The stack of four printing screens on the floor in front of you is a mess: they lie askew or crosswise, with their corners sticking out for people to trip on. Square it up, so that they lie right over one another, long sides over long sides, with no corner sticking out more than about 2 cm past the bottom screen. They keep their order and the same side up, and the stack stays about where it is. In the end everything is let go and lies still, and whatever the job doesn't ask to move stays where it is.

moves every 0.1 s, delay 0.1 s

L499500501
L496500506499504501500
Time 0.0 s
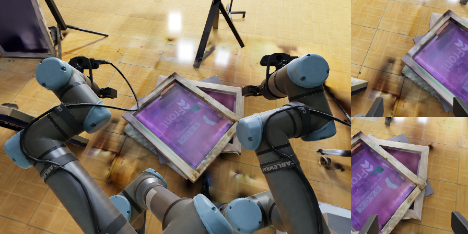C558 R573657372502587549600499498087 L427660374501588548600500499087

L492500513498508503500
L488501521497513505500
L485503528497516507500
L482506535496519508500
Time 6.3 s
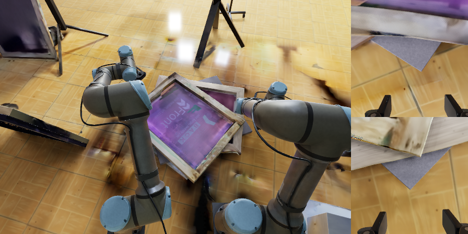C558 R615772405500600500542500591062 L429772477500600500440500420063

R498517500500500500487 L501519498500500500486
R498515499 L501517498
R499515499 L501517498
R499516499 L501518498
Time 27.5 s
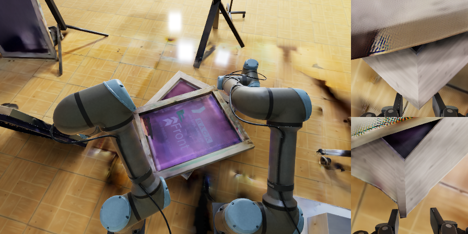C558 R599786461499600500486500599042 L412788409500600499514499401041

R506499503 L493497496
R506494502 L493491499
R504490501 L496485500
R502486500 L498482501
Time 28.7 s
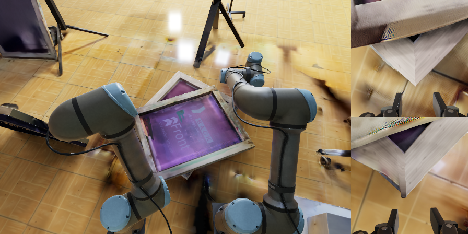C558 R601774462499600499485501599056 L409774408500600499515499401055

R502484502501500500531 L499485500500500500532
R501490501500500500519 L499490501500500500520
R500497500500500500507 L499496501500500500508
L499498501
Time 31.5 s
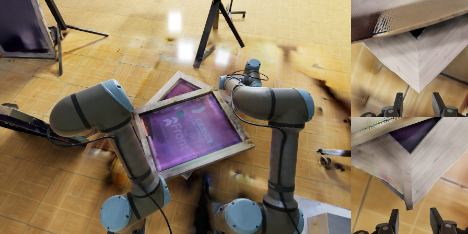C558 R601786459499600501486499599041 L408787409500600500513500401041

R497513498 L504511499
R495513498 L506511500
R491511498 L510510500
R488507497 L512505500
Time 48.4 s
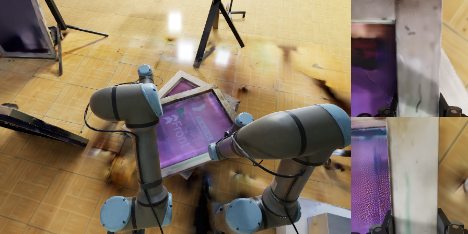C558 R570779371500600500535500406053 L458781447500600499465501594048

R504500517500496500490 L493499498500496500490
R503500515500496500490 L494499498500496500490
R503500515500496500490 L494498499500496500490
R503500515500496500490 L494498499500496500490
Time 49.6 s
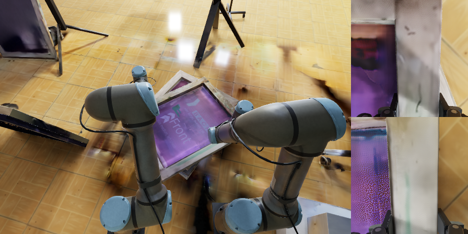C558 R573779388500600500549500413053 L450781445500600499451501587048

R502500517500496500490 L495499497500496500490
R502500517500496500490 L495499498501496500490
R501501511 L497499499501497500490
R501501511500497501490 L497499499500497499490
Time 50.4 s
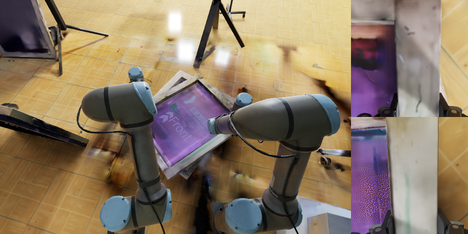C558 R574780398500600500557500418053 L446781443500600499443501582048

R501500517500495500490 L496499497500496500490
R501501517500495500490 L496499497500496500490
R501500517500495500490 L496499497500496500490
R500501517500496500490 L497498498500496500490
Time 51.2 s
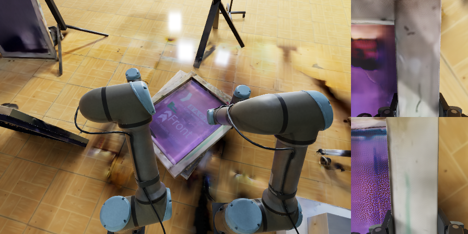C558 R575780410500600500566500425053 L443781441500600499434501576048

R500501516500496501490 L497499498501496500490
R500500517500496500490 L497499497500496500490
R500501517500496500490 L497499497500496500490
R500501517500496500490 L497498497500496500490
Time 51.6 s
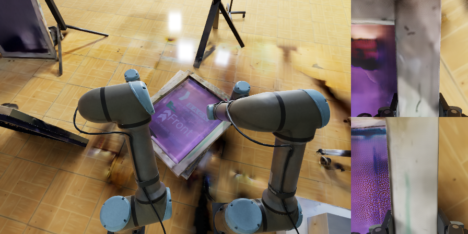C558 R575780416500600500570500428053 L441781441500600499431501572048

R500501517500496500490 L498498497500496500490
R499501517500496500490 L498499497500496500490
R499501516500496500490 L498499498500496500490
R499500515500496500490 L498499498500496499490
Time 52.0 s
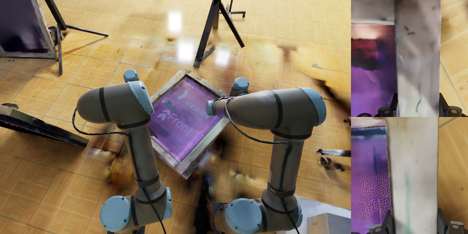C558 R575780422500600500573500432053 L440781439500600499427501568048

R499500514500496500490 L499499498500496499490
R499501512500497500490 L499499498500497499490
R499501511500497500490 L499498498501497500490
R499501509 L499498498
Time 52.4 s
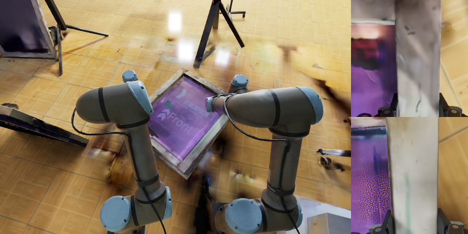C558 R574780427500600500576500435053 L439781439500600498424501565048

R499501509499498500490 L499498498501498500490
R500501507
R500502507500498500490 L500500499500498500490
R500503505 L500501500
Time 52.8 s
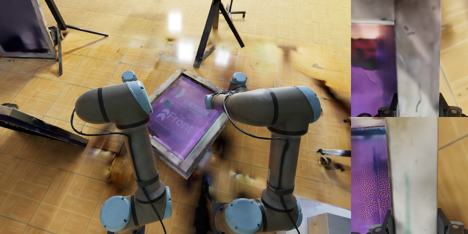C558 R574780430500600500577500437053 L438781438500600499423501563048

R500503506 L500502499
R500503505500499500490
R500502504 L500502499500499500490
R500503502 L501503499
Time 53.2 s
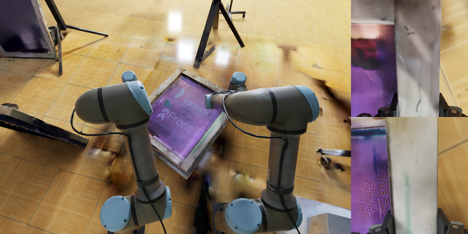C558 R574781432500600500578500438053 L438781438500600499422500562048

R500503501 L501504500
R500503501 L501503500
R500502501500499500535 L501502500500500500539
R500500501500499500535 L501500500500500500539
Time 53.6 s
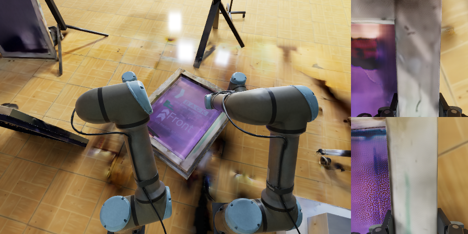C558 R574781432500600500578500438053 L438782438500600499421501562048

R500500501500499500535 L501500500500500500539
R501500499499500500527 L500500500500500500531
R501495499499500500515 L500494500500500500520
R500489499 L500488500500500500508
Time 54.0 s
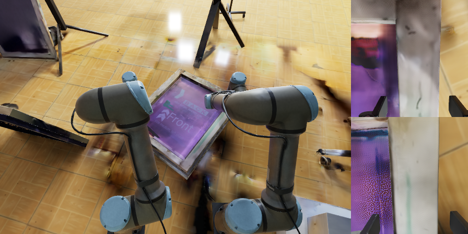C558 R574781432500600500579500439086 L438782438500600499421501562083

R501490500 L500489500
R501494501 L500494501
hold
hold
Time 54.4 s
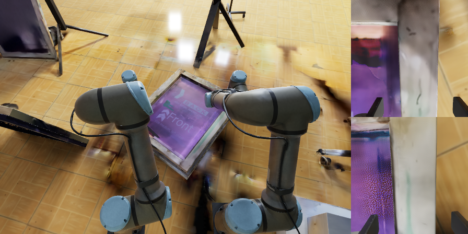C558 R574779432500600500579500439087 L439779438500600499421501562087

hold
R500493500 L500493500
R500487500 L500487500
R500483500 L500483500
R500483500 L500484501
R500483500 L500484500
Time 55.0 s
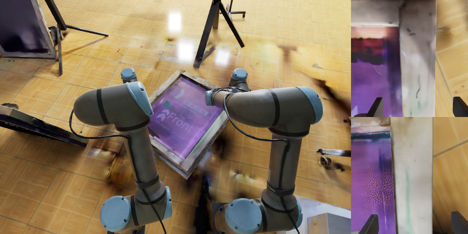C558 R574775432500600499579500439087 L439775438500600499421501562087

R500483501 L500483500
R500487501 L500487500
R500487501 L499487501
R500485500 L499487500
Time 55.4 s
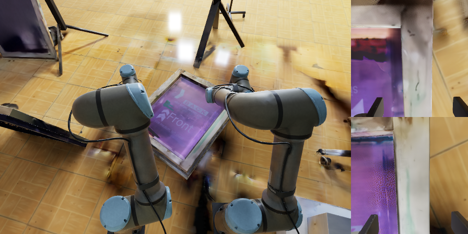C558 R574769432500600499579500439087 L439770438500600499421501562087

R500482500 L500483500
R500483500 L500484500
R500483500 L500483501
R500483500 L499484500
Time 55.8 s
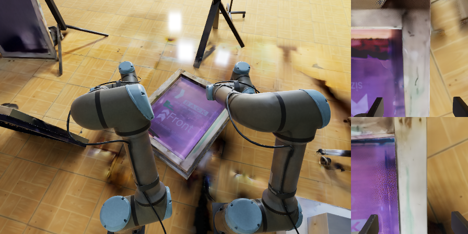C558 R574764432500600499579500439087 L439764438500600499421501562087

R500486501 L499487500
R500493501 L500494500
R500498500
hold
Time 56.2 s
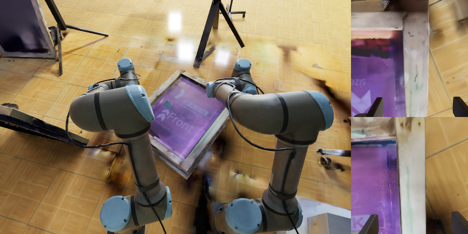C558 R574760432500600499579500439087 L438760438500600499421501562087

hold
hold
hold
hold
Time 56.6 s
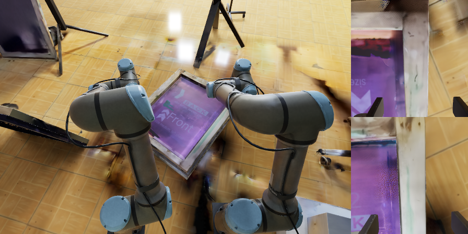C558 R574759432500600500579500439087 L438760438500600499421501562087

hold
hold
hold
hold
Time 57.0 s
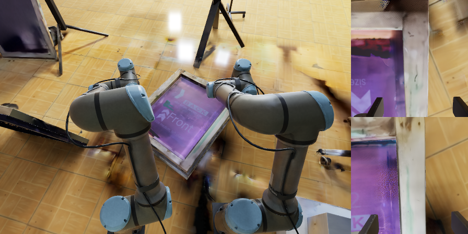C558 R574759432500600500579500439087 L438760438500600499421501562087

hold
hold
hold
hold
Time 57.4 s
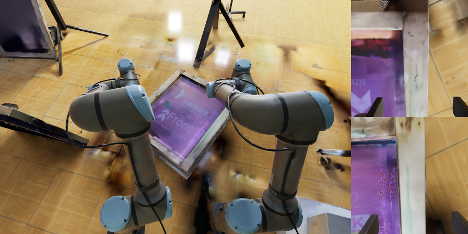C558 R574759432500600500579500439087 L438760438500600499421501562087

done
